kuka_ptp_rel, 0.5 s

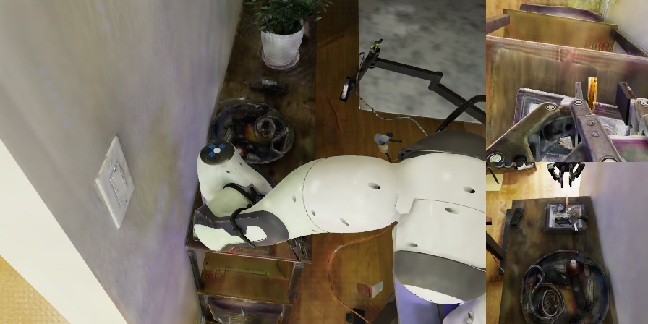R joints 17 42 -36 -108 32 140 45, 599 -190 89, -1 -3 -100, 99 13 -1, 31. Camera 489 334 1046, 7 -62 -78, -99 -12 0

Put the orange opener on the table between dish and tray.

PTP_REL {A1 0.01, A2 0.43, A3 -0.05, A4 0.36, A5 -0.28, A6 -0.23, A7 0.42}
GRIP(31.4)
